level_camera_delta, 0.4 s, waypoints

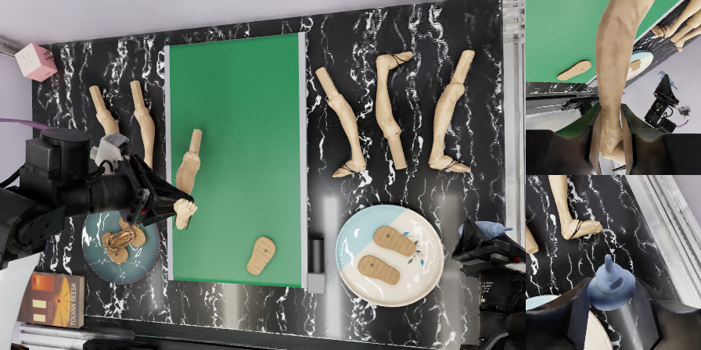R 262 611 -100, 20 49 85, 94 14 -30, 44. L -249 511 -52, 53 85 6, 58 -41 70, 20. Camera 705, -20 98 -1, 98 20 0

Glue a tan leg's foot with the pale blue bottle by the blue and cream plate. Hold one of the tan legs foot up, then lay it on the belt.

R534520511522498480456 L500500500500501500480
